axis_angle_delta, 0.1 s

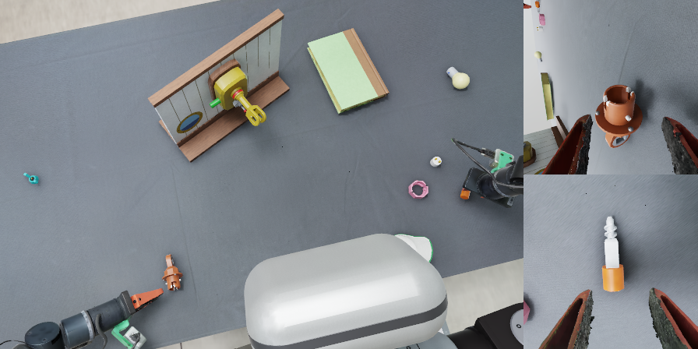R 250 -482 53, 8 -7 -99, -65 -76 0, 36. L 214 305 50, 16 -84 -52, -17 49 -85, 46. Camera 164 69 1029, 26 -7 -96, -25 -97 0

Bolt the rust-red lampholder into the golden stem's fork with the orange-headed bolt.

right position: 0.0 0.0 0.0; rotation: 0.20 0.98 0.01 0.1; gripper: 3.6
left position: -0.1 0.1 -0.2; rotation: 0.94 0.32 -0.06 0.3; gripper: 4.7
